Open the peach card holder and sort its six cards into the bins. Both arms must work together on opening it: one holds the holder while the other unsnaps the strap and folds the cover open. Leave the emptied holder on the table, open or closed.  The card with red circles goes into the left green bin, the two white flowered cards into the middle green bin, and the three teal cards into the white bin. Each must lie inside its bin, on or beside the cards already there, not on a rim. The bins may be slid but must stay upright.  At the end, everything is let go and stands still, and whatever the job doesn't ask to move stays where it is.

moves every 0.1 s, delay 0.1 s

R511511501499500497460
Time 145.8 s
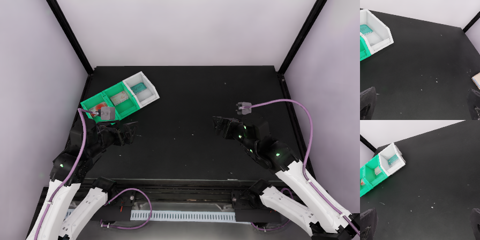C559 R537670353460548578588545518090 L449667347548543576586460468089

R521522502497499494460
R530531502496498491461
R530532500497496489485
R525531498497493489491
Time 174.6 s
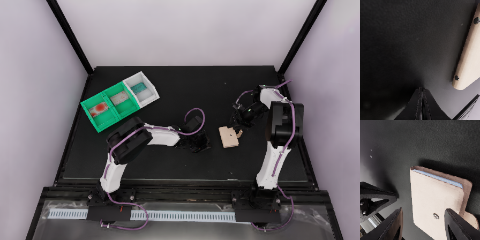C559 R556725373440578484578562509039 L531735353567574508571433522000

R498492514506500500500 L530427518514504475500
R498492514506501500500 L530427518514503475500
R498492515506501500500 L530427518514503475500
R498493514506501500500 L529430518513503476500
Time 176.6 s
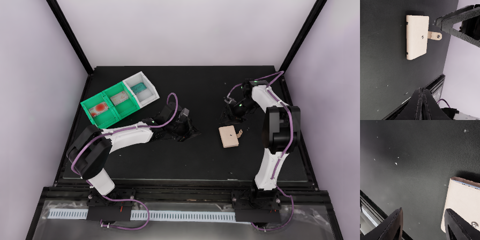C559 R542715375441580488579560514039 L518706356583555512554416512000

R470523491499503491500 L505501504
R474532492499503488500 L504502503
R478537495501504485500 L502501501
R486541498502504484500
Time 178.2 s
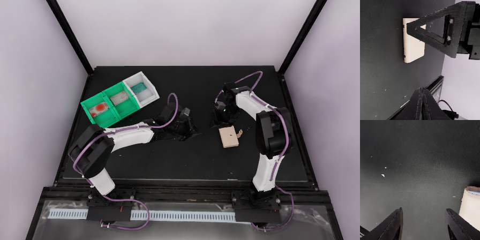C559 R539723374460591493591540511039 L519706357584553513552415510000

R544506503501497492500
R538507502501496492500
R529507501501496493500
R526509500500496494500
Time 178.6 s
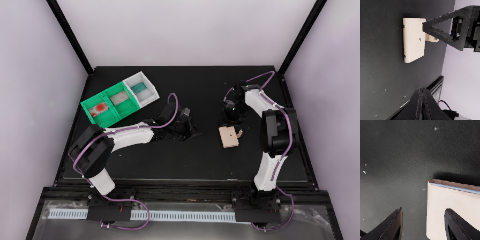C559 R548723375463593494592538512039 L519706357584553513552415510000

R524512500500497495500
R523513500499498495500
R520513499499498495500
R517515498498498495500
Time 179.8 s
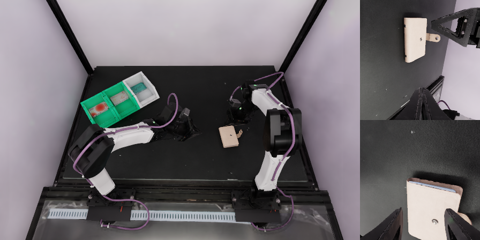C559 R554723376463593496592537515039 L519706357584553513552415511000

R512522494495499495500
R512522494495499495500
R511520494496499496500
R508514494497499497500
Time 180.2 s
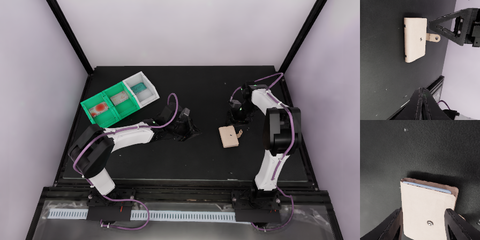C559 R557727376465594493593535514039 L519706357584553513552415511000

R504507496
hold
hold
hold
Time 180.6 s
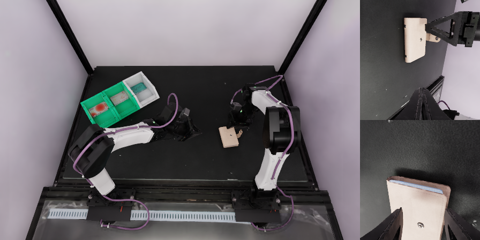C559 R558728375467594492593534515039 L519706357584553513552415511000

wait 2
R500497500499502504500 L513508499500501501500
R502495501498503507500 L526516498499502502500
R502495501498503508500 L526516499
R500493502499502510500 L536519501500502502500
R497490503499502511500 L539515504501502500500
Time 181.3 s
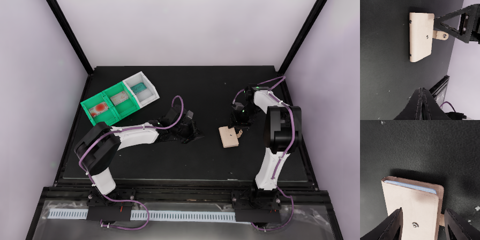C559 R560729375464593492592536512039 L523713354581558510557419511000

R496488503499502512500 L545512507502502499500
R497488503499502514500 L547515506
R498487505499502515500 L547518506502501499500
R497486506500501513500 L537512507
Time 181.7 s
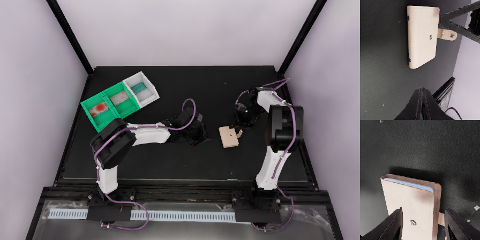C559 R561729375456590491589544509039 L535719355580560508559420510000

R497488507500500514500 L538512508502499497500
R497489506500500514500 L537512509502499497500
R496490506500500513500 L534509509502499496500
R497491505501500512500 L533511507501499497500
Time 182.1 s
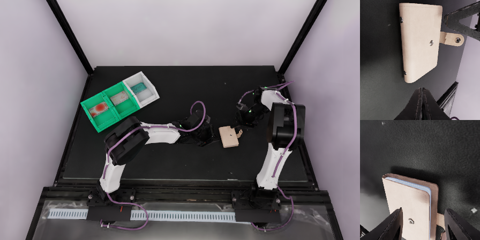C559 R563730375448585490585552507039 L543724356580560508559420509000

R495490506501500512500 L529509505501499497500
R495489506502500510500 L526505506501499496500
R495491506501500509500 L522506505501499496500
R494492506502500507500 L518507504501500497500
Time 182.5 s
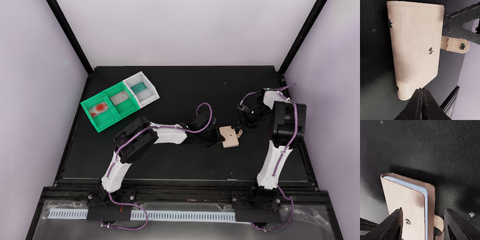C559 R563731375444582490582557507039 L548728357580560508559420509000

R493493506501500506500 L517508504501500497500
R493493506501501505500 L516508503501500497500
R493494506501501505500 L514507502501500497500
R493494506502501505500 L514507502501500497500
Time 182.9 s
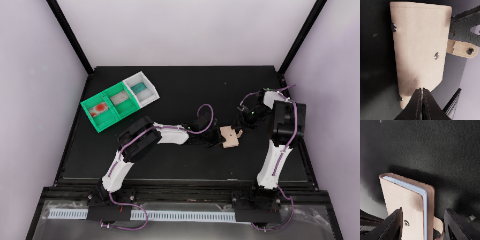C559 R563731375443581489581558508039 L549731357579560508560420510000

R493496506502501505500 L513507502502500497500
R493497506502501505500 L513508502502500496500
R493497505501501504500 L513505502501500497500
R494496504501501504500 L511505501
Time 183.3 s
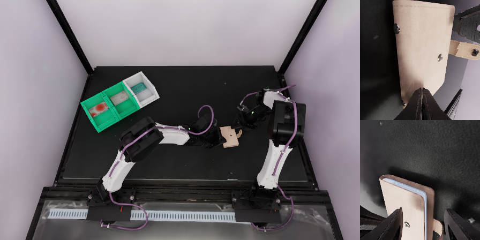C559 R563732375443581490581558508039 L550732357580559509558419509000

R494495503501501504500 L510506500
R494495503501501504500 L509505500
R494495503500501504500 L509505500
R494495502500501504500 L509506500
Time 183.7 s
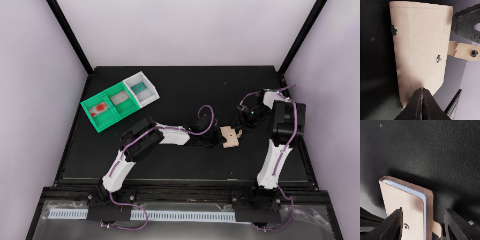C559 R562732376442581491580559508039 L551732358580559509558419509000

R495496502500501503500 L508506500
R497496502 L504505499
R498497501 L501505498
R499498501 L499505498
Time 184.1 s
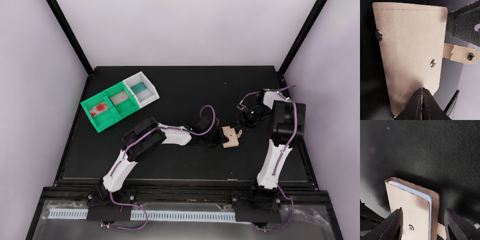C559 R561731376439579491579561508039 L553732358582557509556418508000

L498505498
L498505498
L498505498
L498505498
L498504498
L498505498
L498504498
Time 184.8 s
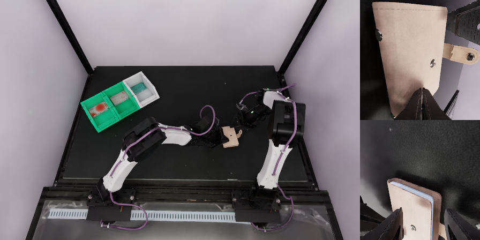C559 R561731376439579491579561508039 L553732358582557509556418508000

L498504498
L498504498
R498501499 L498504498
R495501499 L498504498
R493501498 L498504498
R492501498 L498504498
R493501497501499500500 L498504498
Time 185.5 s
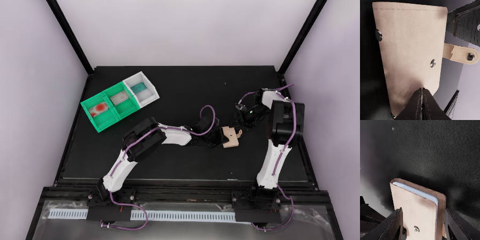C559 R559730376440579490579561507039 L553732358582557509556418508000

R493501497 L498504498
R495501498 L498504498
R497501498 L499504498
R499498498 L498504498
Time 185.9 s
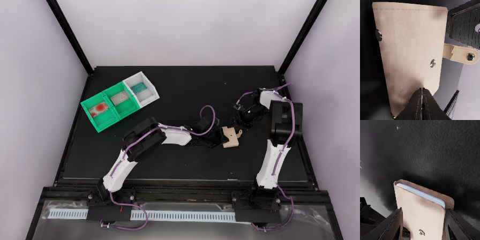C559 R558731376440579489579561508039 L553732358582557509556418508000

R498495498 L498503499
R498493497 L498504499
R498490497 L498503499
R497487497 L499503499
R495485497 L498503499
R496485497 L499503499
R496485497 L499503499
R496485497 L499503499
R496485497 L499503499
R496485497 L499503499
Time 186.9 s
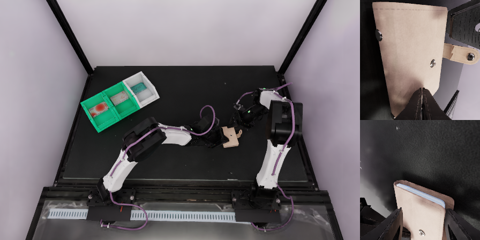C559 R558730376440579489579561507040 L553732358582557509556418508000

R496485497 L499503499
R496488497 L498503499
R496492497 L498504499
R495497497 L498504498
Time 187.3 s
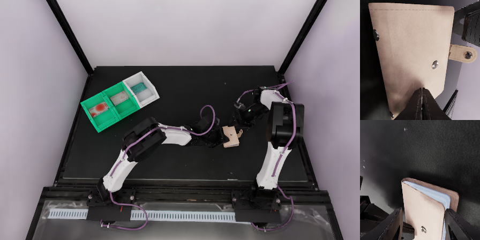C559 R558727376442581491580559510040 L554731358582556509555417508000

R495500497498500503500 L498505498
R496500497498500503500 L498505498
R496500497498500503500 L498505498
R496500497 L497505498
R496500497 L497505498
R496500497 L498505498
R496500497 L497505498
R496500497 L497505498
R496500497 L498505498
R496500497 L498505498
R496497497498500507500 L497503499
R497494497497500511500 L497500499499499502500
R496491497497500513500 L497497500
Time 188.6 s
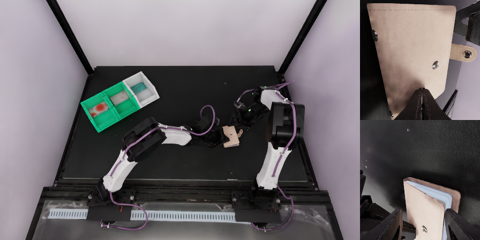C559 R558726376439579492578561510040 L554731358582556509555417508000

R495490497496500513500 L497495500
R493489496496500510500 L495487500
R492487496496500507500 L493479500
R490489496496500502500 L482473500500499500500
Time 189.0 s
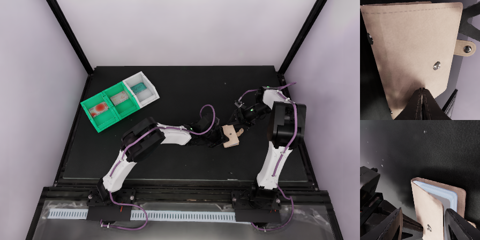C559 R555722376429570492570571509040 L553730358581558509557418509000

R491492496497499495500 L472467500
R493495498499498490500 L461463501501499497500
R501498504503499486500 L459454506503499494500
R510502510507500483500 L465435514507499488500
